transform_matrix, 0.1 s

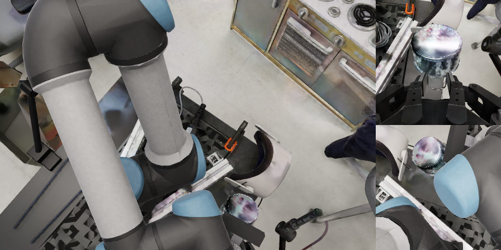R 285 -37 185, 8 36 -93, 98 -22 0, 32. Camera 188 -81 1073, -8 30 -95, 96 27 0
matrix: 0.205 0.975 0.083 0.285 0.905 -0.222 0.362 -0.037 0.372 0.001 -0.928 0.185; gripper: 0.032

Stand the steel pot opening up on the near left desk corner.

matrix: 0.240 0.969 0.051 0.287 0.948 -0.246 0.204 -0.017 0.211 -0.001 -0.978 0.234; gripper: 0.000
